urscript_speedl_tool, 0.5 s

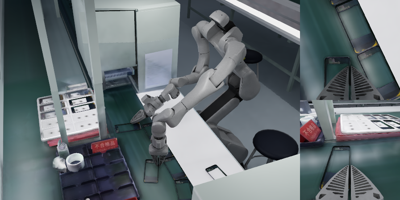R -115 1255 1579, -77 61 -18, -22 1 97, 3. L 48 1257 1203, 1 99 13, 100 -1 -6, 2. Camera 1273, 0 56 83, 100 0 0

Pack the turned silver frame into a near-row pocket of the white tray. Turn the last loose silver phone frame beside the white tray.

speedl(in_tool([0.005, 0.000, -0.003, 0.00, 0.01, 0.00]), a=5) # right
rq_move(255) # right
speedl(in_tool([0.004, -0.002, -0.008, 0.01, -0.01, 0.01]), a=5) # left
rq_move(255) # left
